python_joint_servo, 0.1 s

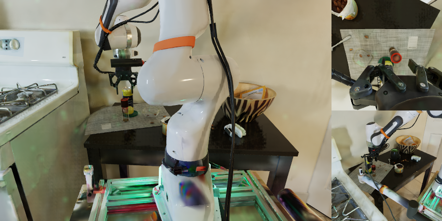R joints 20 17 1 -117 -1 135 11, 554 210 161, 0 0 -100, -16 99 0, 68. Camera -504 107 501, 92 -9 -38, -9 -100 1
arm.servo_j([0.346, 0.304, 0.016, -2.045, -0.012, 2.359, 0.200])
arm.gripper.move(0.068)

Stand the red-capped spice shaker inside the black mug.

arm.servo_j([0.348, 0.356, 0.017, -2.037, -0.015, 2.402, 0.203])
